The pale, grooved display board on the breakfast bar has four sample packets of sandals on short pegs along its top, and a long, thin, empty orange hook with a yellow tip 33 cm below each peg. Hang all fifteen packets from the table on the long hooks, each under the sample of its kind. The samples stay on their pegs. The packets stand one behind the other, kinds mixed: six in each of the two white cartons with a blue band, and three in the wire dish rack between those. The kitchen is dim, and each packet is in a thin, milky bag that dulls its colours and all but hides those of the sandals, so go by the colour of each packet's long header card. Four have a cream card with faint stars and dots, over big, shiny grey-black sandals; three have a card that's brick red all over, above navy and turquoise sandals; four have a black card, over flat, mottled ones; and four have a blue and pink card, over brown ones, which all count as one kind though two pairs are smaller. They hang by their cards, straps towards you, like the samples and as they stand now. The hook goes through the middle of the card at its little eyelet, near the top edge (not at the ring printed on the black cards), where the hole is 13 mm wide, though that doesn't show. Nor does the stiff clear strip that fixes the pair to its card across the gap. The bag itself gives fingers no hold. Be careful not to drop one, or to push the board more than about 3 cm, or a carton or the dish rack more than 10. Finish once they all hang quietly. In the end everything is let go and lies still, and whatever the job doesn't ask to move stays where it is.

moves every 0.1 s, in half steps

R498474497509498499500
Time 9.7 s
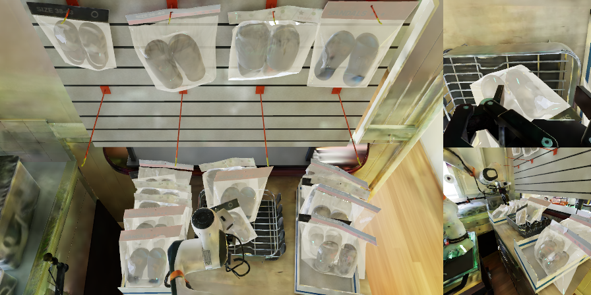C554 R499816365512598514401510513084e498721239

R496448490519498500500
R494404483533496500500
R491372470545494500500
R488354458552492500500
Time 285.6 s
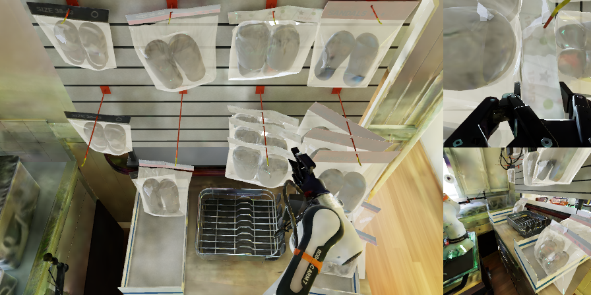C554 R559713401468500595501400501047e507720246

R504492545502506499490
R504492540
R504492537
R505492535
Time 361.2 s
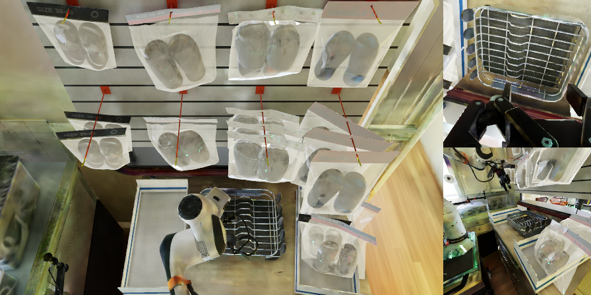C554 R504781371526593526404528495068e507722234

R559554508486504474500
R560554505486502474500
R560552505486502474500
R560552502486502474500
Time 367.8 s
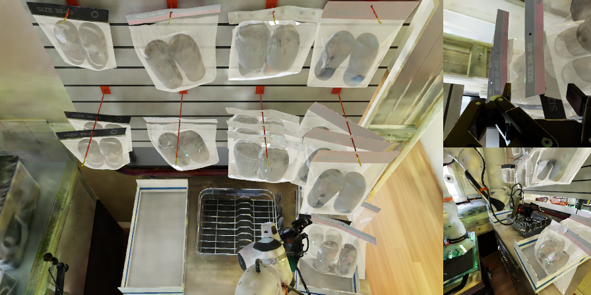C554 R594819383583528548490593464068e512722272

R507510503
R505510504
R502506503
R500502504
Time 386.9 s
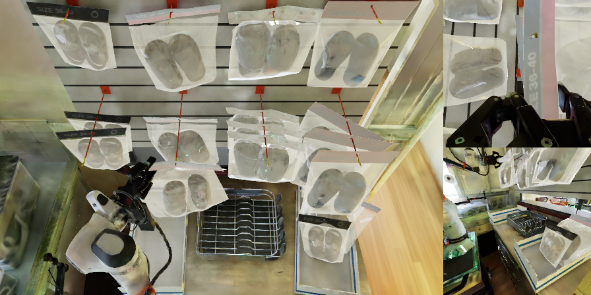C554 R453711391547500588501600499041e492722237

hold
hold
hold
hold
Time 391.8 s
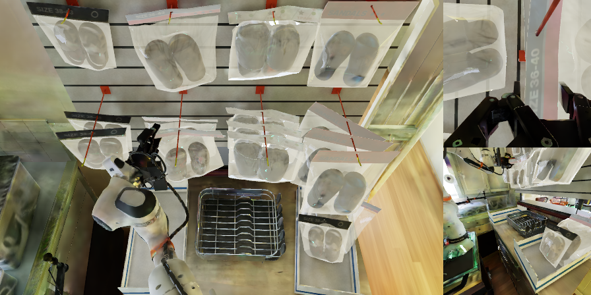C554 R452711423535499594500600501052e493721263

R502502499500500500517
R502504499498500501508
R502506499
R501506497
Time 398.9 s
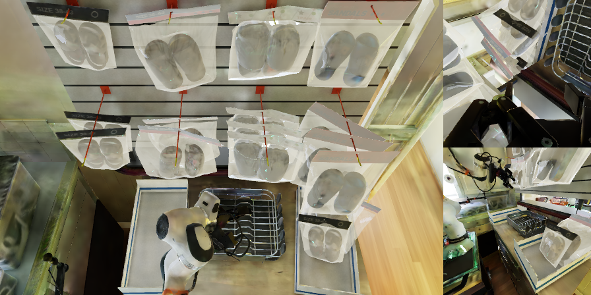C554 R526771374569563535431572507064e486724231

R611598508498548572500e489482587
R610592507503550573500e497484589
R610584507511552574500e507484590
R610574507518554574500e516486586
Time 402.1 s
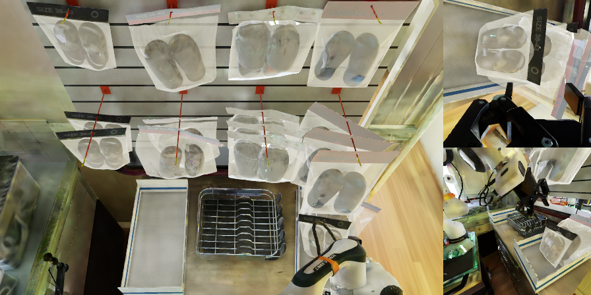C554 R616797353503577564504436577064e508721263

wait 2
R504500507502498503500e512500500
R519500526507494507500e545504500
R541508550515488512500e592512504
R564524573519484519500e641528511
R584552589522478524500e677548526
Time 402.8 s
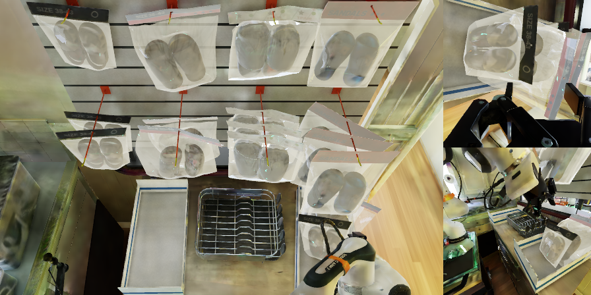C554 R621797359498573568503432573064e518722264

R594582594521476527500e695570541
R594602590518478524500e688586552
R580608579511480521500e660590556
R555584562507484515500e613576549
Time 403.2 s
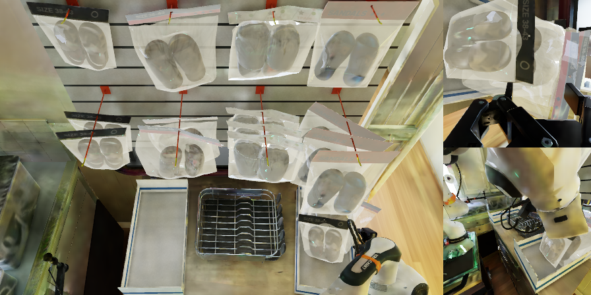C554 R634812370485566573505426567064e541731269

R529546543504488510500e566550534
R509512525501492506500
R497492511500494504500
R492488505
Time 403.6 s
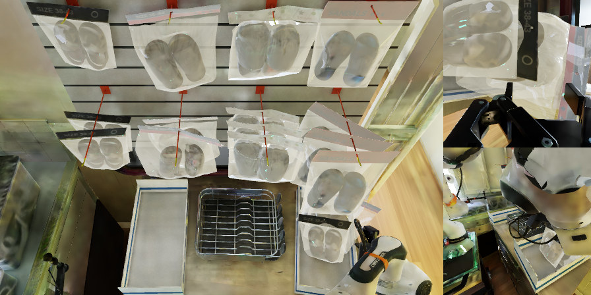C554 R638816374482564574505425566064e549737272

R488494500
R487500499
R490502499
R493502500
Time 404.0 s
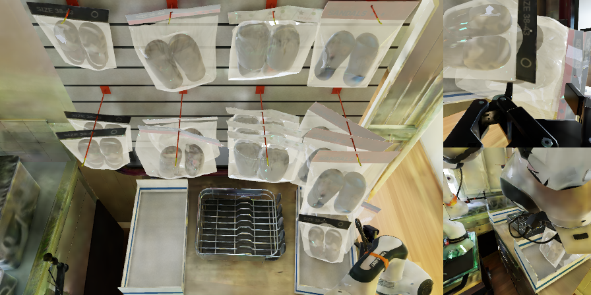C554 R637816374480564574504425566064e549737272

R496500500
hold
hold
hold
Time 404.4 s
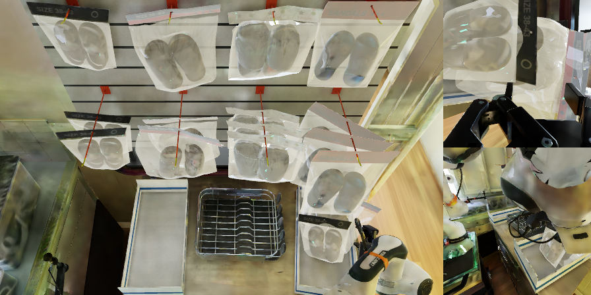C554 R636816374479564574504425566064e548737273

hold
hold
hold
R501514509503500498500
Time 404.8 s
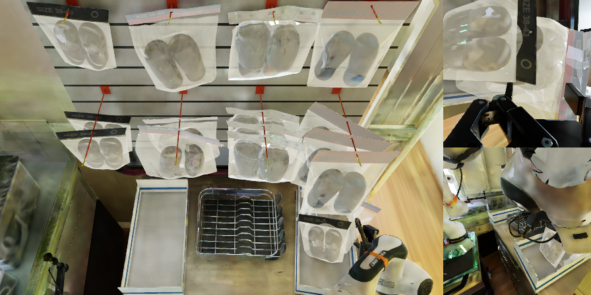C554 R637816374479564574505425566064e549737273

R500528519505500497500
R502552534510500494500
R505574546515502490500
R505582553514502489500
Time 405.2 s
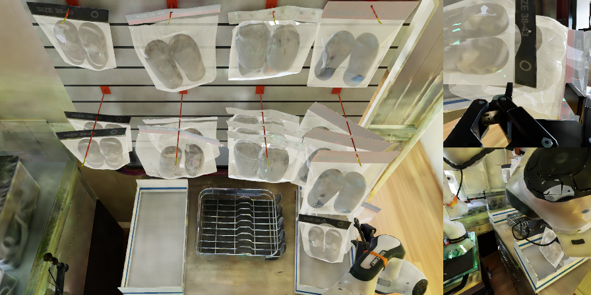C554 R636821379480561577506422563064e551739274

R503584554511502488500
R503558538508500490500
R503544538505500490500
R504532537504500491500
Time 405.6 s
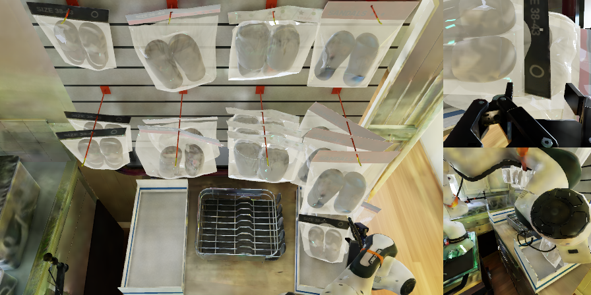C554 R635830385480559579505421560064e554743277

R506526536504500491500
R506526536504500491500
R508526532504502491500
R511526529504502491500
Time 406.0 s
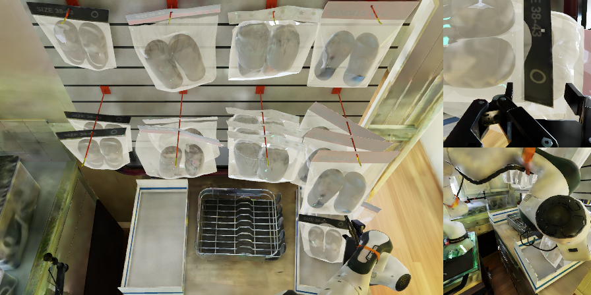C554 R634832389480558579505420560064e555745279

R510524527502502492500
R511518521502500492500
R510516520502500492500
R512516519502500492500
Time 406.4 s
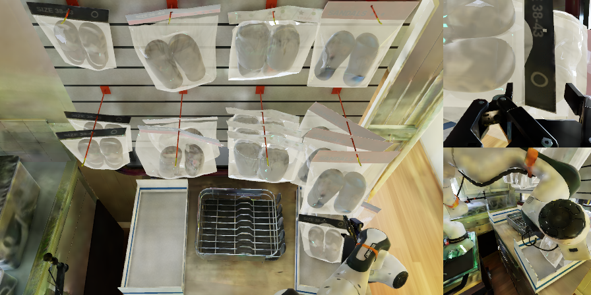C554 R633834391480558579505420560064e556746280

R511520521502502492500
R510518520502502492500
R511516517502502492500
R512512511502502492500
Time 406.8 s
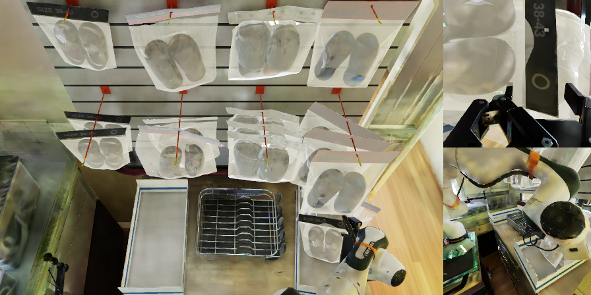C554 R633835393480558579504420560064e556747281

R513510509502502492500
R511508507503502493500
R511508507503500493500
R509508506503500493500
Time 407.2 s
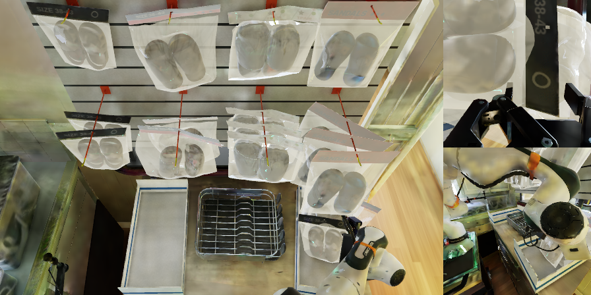C554 R634836394482559579503420560064e556747281

R507506503
R504502500
hold
R502496496
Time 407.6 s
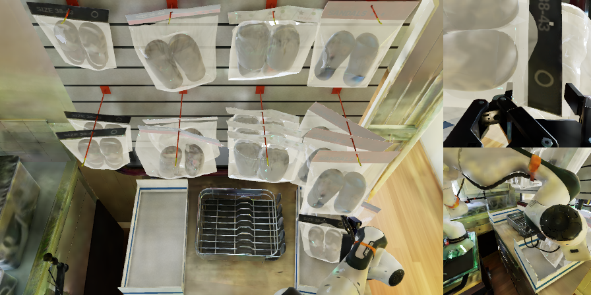C554 R635837394483558580502420559064e557748281

hold
hold
hold
R496500500
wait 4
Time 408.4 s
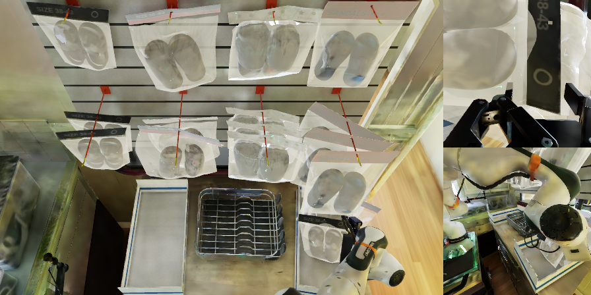C554 R635836394483558580502419559064e557748281

R497500499498500501460
R497500499498500501460
R497500499498500501460
R497500499498500501460
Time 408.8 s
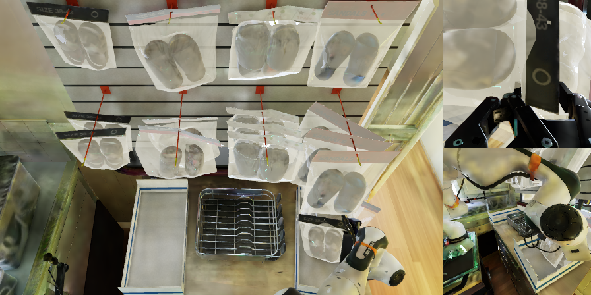C554 R635836394483558580502419559045e557748281

R496502498498500501460
R496502498498500501460
R496502498498500501460
R496502498
R496502498
R496502498
R496502498
R496502498
R496502498
R496502498
R496502498
R496502498
R496502498
R496502498
R496502498
R496502498
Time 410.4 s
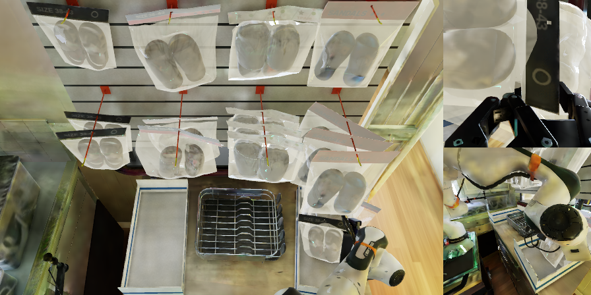C554 R635836394483558580502419559045e557748281

R496502498
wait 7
R501484497
R501468497
R501442494
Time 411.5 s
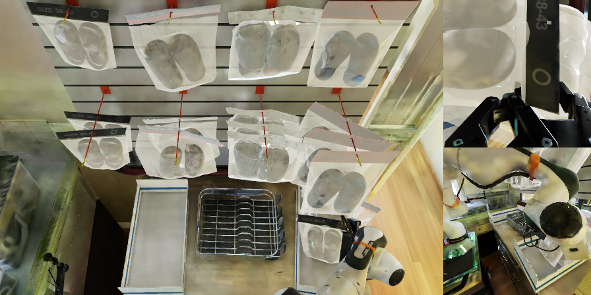C554 R634836394482559579503420560045e556747281

R505416492
R509398480511502498490
R510392468518504496490
R508396441531506497490
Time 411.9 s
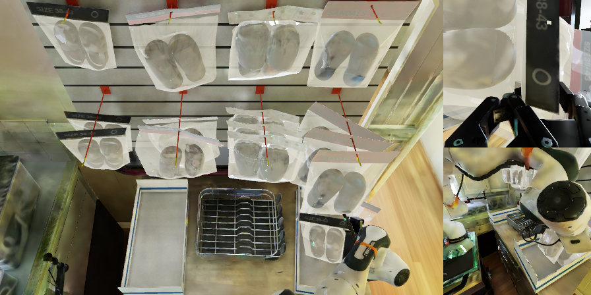C554 R633825390483558580503419559045e552742278

R507402420542506495490
R506412411547506492490
R506418411547508492490
R505426429543508490490
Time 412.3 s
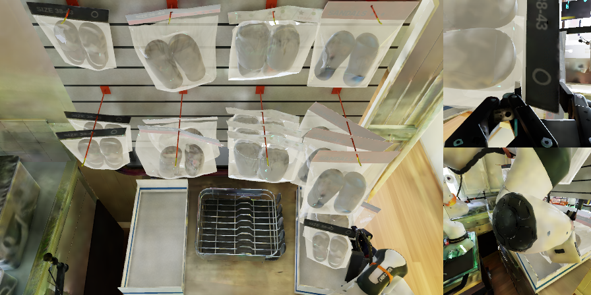C554 R634817376485542589506410544045e548736269

R504424434542508488490
R505422436544508487490
R508424441539508487490
R511414432544510487490
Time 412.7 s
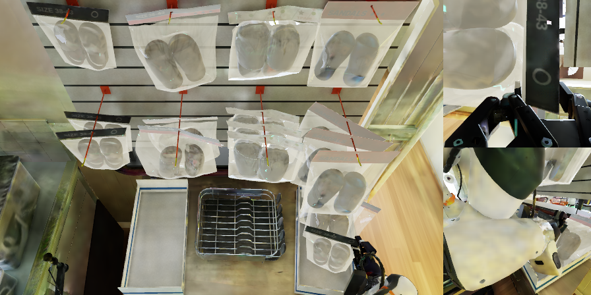C554 R632811365487527595506404528045e544732264

R513404423545512486490
R516386424545514486490
R517374426541516486490
R516354443533518484490
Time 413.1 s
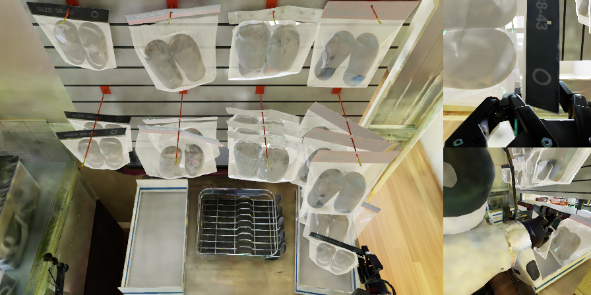C554 R632800353492510599506401510045e539729259

R515340455525520484490
R512326474519520486490
R508316483513522487490
R509356492509518492490
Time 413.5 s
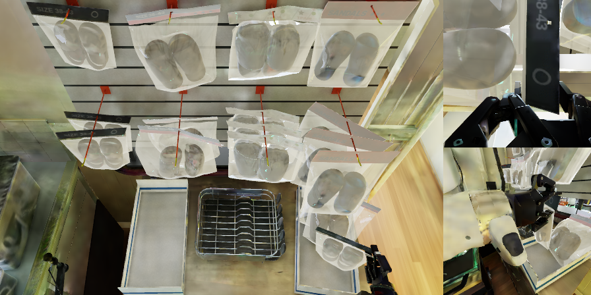C554 R631780349499503600503400503045e528724258

R505362492507516493490
R503366493507516496490
R513396494507516496490
R518424496507514496490
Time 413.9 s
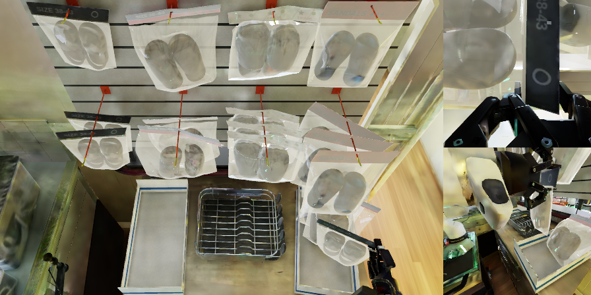C554 R628765348502503600502400503045e518721258

R522450498507512496490
R528466499507510496490
R532468501507510496490
R533466500507510496490
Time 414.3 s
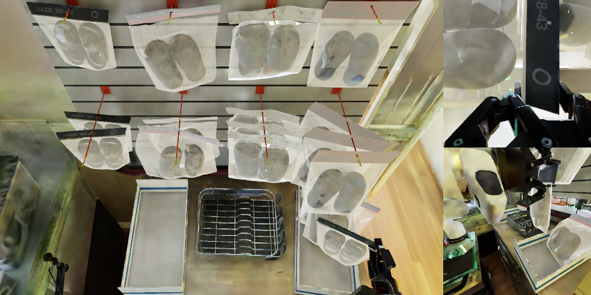C554 R628764347504502600503400502045e515721258

R527470502506506494490
R519476504504504495490
R513484506
R508494505
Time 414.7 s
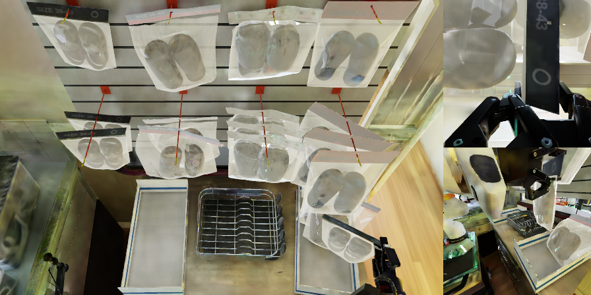C554 R631760347507500600501400500045e515721259

R505500504
R503504501
R503504501
R503504501
R503504501
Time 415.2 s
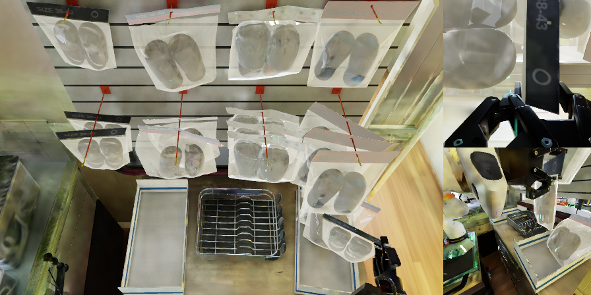C554 R631760348507500600501400500045e515721259

R501504502
hold
hold
hold
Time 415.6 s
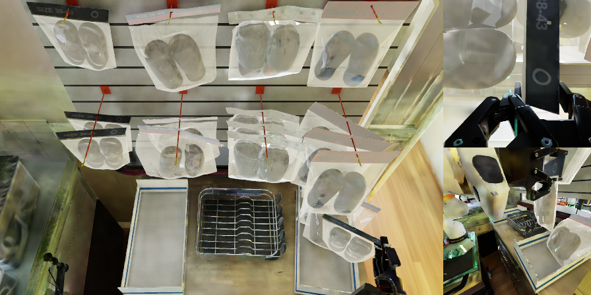C554 R632760348507500600501400500045e516721259

R481470500
R463440502
R432424505500494500490
R405418507499490503490
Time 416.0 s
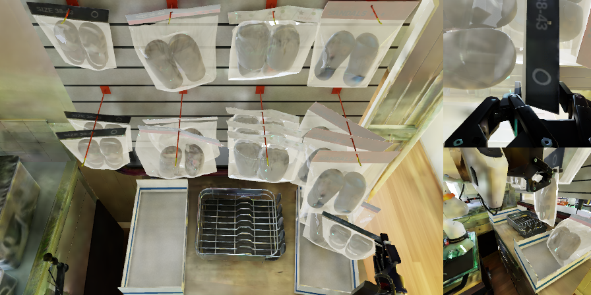C554 R629754349505499600498400499045e512721259

R388436509498486504490
R377460506497484507490
R382482503497484507490
R381496501495482508490
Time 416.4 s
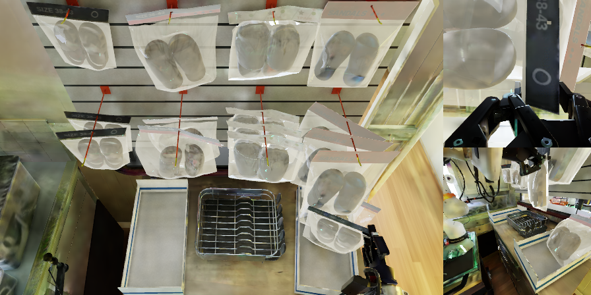C554 R616746352498498600497400498045e502720259

R379502503495480508490
R376506502495478508490
R401506496495484508490
R400506494495484508490
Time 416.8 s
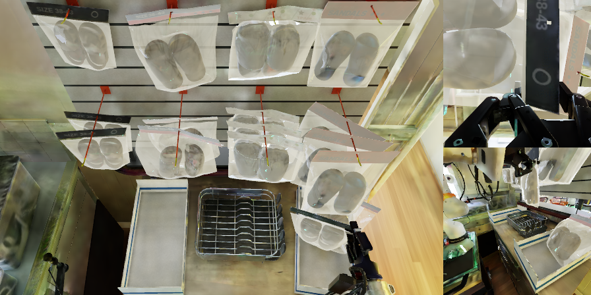C554 R603745354490498599497400498045e496720260

R394504496494482506490
R383504498494480506490
R402504495494484506490
R400504494495484508490
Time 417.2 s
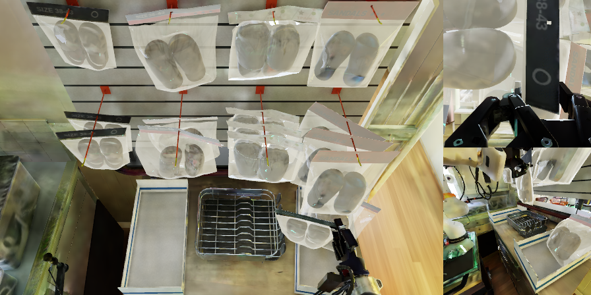C554 R591745357482499598497400498045e490721259

R394502493495482508490
R382504496495478508490
R403504492494482506490
R400504492494484506490
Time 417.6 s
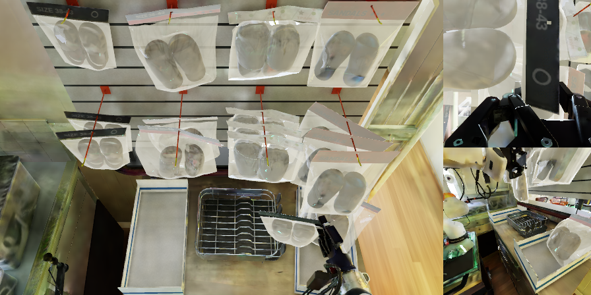C554 R579745359474499596497400498045e484722258

R396502492494482506490
R385502494494480506490
R405502491494484506490
R402504490494484506490
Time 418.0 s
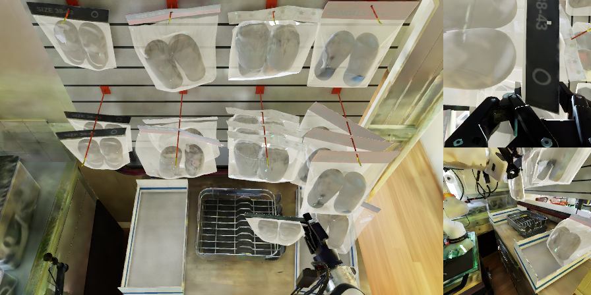C554 R567745361466499594497400498045e479723257

R397504489494482506490
R387504493494478506490
R407504490494484506490
R405504491494484506490
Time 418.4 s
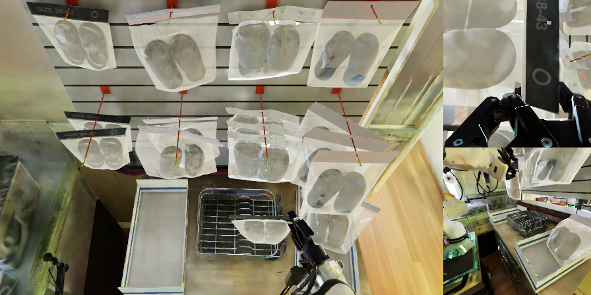C554 R555745362458499591497400498045e475725255

R400504492494482506490
R388502494494480506490
R408504492494484506490
R406502493494484506490
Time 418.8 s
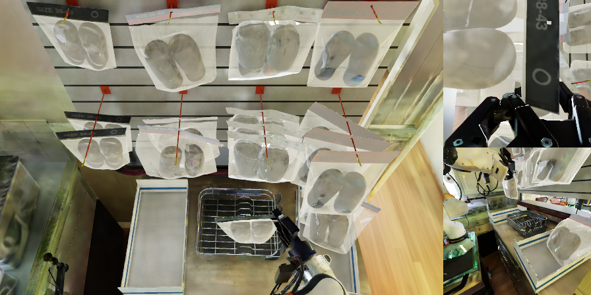C554 R543745364451500587497400498045e470726253

R401502493494482506490
R392500497495480508490
R411500494495484508490
R410498495497486507490
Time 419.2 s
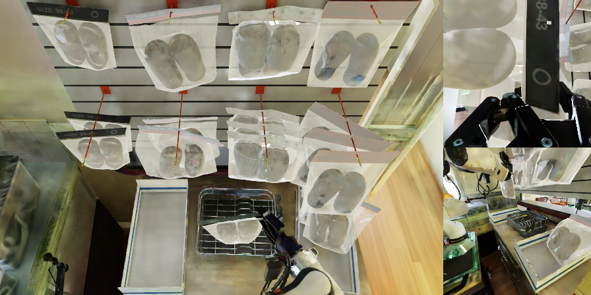C554 R531745366443501582497400499045e467728250

R405496496497484507490
R394496496497482507490
R413496493497486507490
R411496494497486507490
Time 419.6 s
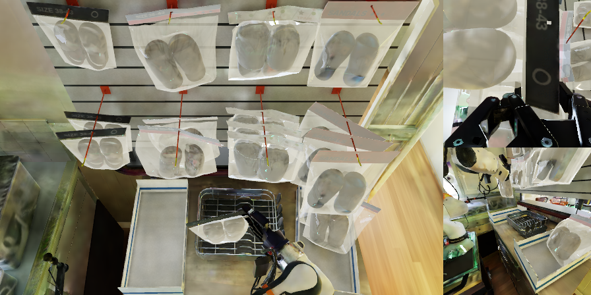C554 R519745368437501578497400499045e464729248

R409494493498484508490
R396494496496482509490
R418496493495486508490
R415496492495484508490
